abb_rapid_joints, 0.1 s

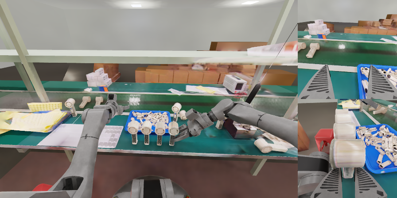R joints -42 -55 -54 -78 28 -9 65, 297 -135 60, 11 73 -68, 99 -15 0, 40. L joints 68 0 0 -101 -1 54 -1, 513 221 145, 90 -2 -44, -2 -100 2, 119. Base. Camera -240 26 605, 89 -2 -46, -2 -100 0
T_ROB_R: MoveAbsJ [-41.7,-55.1,-53.7,-77.8,28.3,-9.2,64.6], vmax, fine, tool0;
T_ROB_R: g_MoveTo 40.1;
T_ROB_L: MoveAbsJ [67.8,-0.2,-0.1,-101.4,-0.9,54.1,-0.6], vmax, fine, tool0;
T_ROB_L: g_MoveTo 118.6;
Set_base [0.0,0.0,0.0];

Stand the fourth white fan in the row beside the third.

T_ROB_R: MoveAbsJ [-41.0,-55.4,-55.2,-77.8,29.2,-8.6,63.8], vmax, fine, tool0;
T_ROB_R: g_MoveTo 25.3;
Set_base [-0.2,-0.1,0.0];
